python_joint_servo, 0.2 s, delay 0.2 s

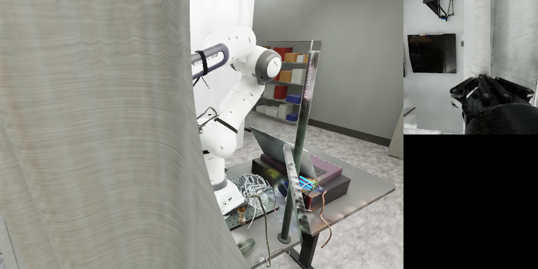R joints -2 -44 12 -148 11 183 -2, 511 92 684, 97 8 -21, -8 100 0, 6. Camera 404 704 728, -42 -83 -38, -89 45 0
arm.servo_j([-0.033, -0.774, 0.216, -2.577, 0.188, 3.190, -0.032])
arm.gripper.move(0.006)

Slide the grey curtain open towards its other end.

arm.servo_j([-0.063, -0.819, 0.280, -2.593, 0.203, 3.170, 0.015])
arm.gripper.move(0.000)
